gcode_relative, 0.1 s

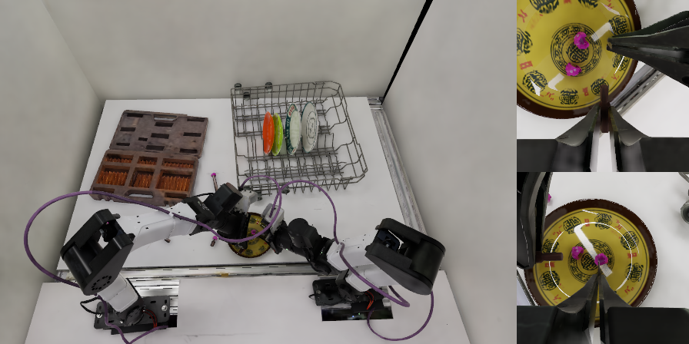R 186 -72 40, 55 72 -42, 79 -61 -2, 2. L 156 -14 62, 2 -55 -84, -52 -72 46, 11. Camera -166 -9 984, 52 -7 -85, -10 -99 2

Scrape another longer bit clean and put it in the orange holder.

T1 G91 G1 X1.7 Y-1.5 Z-0.1 A0.2 B-0.1 C-0.2 S0.0
T2 G91 G1 X0.2 Y0.2 Z0.3 A0.0 B0.0 C0.0 S0.0
